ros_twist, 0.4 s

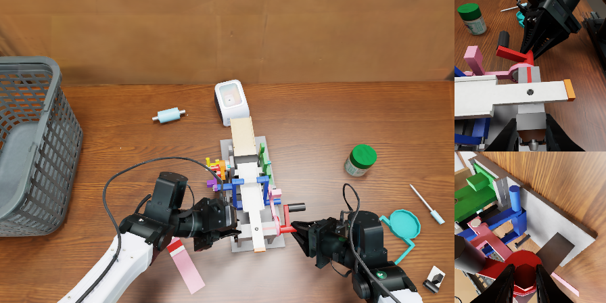R 222 -128 96, 52 62 -58, -71 -6 -70, 19. L 213 24 156, 6 -86 -50, -100 -8 1, 21. Camera 20 36 866, 48 0 -88, -2 -100 -1

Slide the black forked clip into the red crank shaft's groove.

right_twist: {linear: {x: 0.000, y: 0.000, z: 0.000}, angular: {x: 0.00, y: 0.00, z: 0.00}}
right_gripper: {position: 0.006}
left_twist: {linear: {x: 0.001, y: 0.000, z: -0.017}, angular: {x: 0.00, y: 0.00, z: 0.00}}
left_gripper: {position: 0.011}
